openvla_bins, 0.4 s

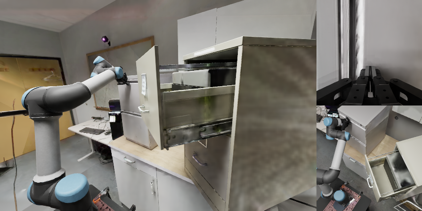R -268 -194 1123, 60 47 65, -35 88 -31, 1. Camera 669, -6 -97 -23

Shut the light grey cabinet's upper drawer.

147 122 105 140 144 141 1
